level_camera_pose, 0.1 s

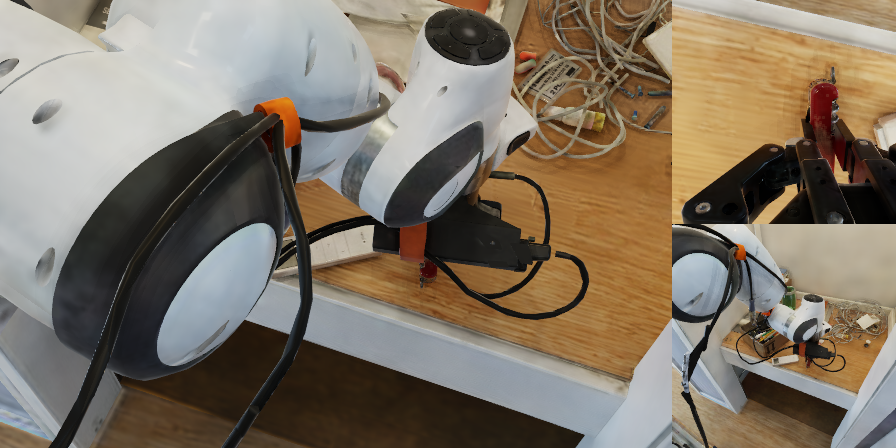R 104 894 498, 0 100 1, -99 0 14, 19. Camera 930, 0 86 51, 100 0 0
R526723375500600501401500514019

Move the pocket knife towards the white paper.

R539719378500600499401500513000
